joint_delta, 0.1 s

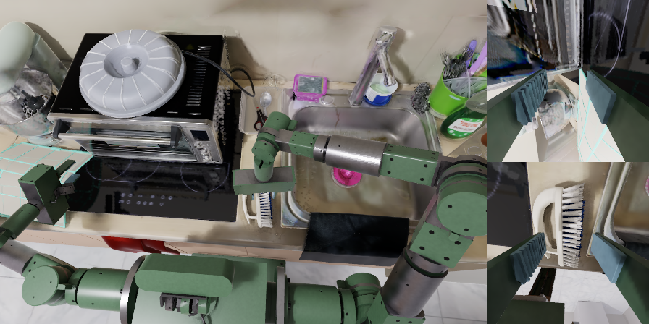R joints 57 87 -30 -98 148 70 61, 282 -118 97, 0 -1 -100, 12 -99 1, 58. L joints -1 17 -64 -141 93 -105 -145, 313 463 138, 86 -1 -52, -51 8 -86, 46. Camera 29 -117 891, 41 7 -91, 7 -100 -5

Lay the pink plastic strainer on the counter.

R493482489502494499497501
